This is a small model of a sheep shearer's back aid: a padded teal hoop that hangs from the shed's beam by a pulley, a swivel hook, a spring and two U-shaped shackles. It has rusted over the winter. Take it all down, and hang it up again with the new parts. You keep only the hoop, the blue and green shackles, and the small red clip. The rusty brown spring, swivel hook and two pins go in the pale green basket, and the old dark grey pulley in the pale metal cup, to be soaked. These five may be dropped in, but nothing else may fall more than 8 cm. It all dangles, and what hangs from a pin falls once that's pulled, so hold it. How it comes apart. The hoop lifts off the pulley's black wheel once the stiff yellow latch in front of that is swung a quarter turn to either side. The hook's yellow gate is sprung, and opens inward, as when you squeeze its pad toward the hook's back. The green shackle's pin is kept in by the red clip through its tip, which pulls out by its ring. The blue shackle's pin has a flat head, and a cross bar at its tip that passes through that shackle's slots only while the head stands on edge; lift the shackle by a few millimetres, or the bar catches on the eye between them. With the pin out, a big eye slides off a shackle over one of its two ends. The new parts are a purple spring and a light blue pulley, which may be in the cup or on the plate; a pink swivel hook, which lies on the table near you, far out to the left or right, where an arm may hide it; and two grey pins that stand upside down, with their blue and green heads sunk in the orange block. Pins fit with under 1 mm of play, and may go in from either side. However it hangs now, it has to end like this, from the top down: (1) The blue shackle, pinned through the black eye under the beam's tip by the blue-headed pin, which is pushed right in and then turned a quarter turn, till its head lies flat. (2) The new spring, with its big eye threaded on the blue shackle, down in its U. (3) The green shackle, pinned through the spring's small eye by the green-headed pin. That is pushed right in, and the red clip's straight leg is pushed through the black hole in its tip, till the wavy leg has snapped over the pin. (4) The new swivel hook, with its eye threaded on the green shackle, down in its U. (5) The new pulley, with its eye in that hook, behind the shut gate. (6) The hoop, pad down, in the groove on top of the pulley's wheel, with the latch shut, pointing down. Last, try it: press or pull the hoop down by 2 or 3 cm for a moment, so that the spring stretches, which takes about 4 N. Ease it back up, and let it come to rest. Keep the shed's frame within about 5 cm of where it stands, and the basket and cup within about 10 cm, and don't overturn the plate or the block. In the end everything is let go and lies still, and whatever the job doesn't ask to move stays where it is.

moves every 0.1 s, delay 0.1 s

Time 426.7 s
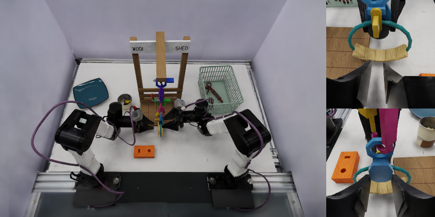C559 R501712357400510500500504600033 L492725356599513507507498400019

L521503502
L522501503500500499500
L521499504
L516498504
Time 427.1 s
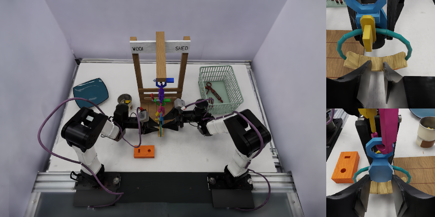C559 R501712357400510500500504600033 L499727355599514504505497400019

L511498504502499498500
L506501504
L503503504
L502505503
